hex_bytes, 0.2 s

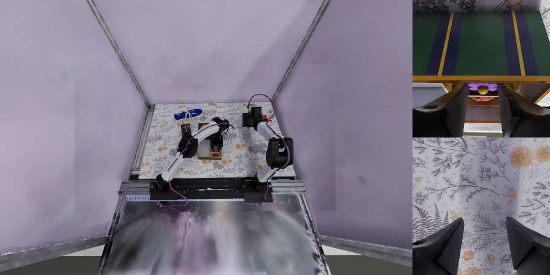R 292 843 611, -4 71 70, 100 0 5, 50. L 55 923 433, -1 99 -16, 100 -1 -7, 32. Camera 958, -2 86 50, 100 2 0

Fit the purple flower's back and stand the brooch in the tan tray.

8008008008008008006787F980882380B7F57FEFFF
